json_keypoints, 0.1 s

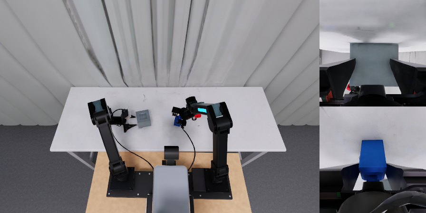R 380 -71 56, 12 47 -87, -97 26 1, 46. L 374 234 37, 20 -89 -41, 97 22 -1, 60. Camera -185 43 1132, 53 1 -85, 2 -100 0
{"right": {"points": [364.9, -127.5, 160.7, 411.2, -79.2, 55.8, 347.9, -62.0, 56.3]}, "left": {"points": [349.7, 341.0, 86.0, 412.5, 243.1, 36.4, 334.7, 225.3, 37.2]}}

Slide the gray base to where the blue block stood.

{"right": {"points": [364.6, -127.6, 160.6, 389.3, -73.3, 56.0, 370.0, -68.1, 56.0]}, "left": {"points": [349.8, 340.8, 86.4, 412.8, 243.0, 36.8, 334.8, 225.1, 37.6]}}
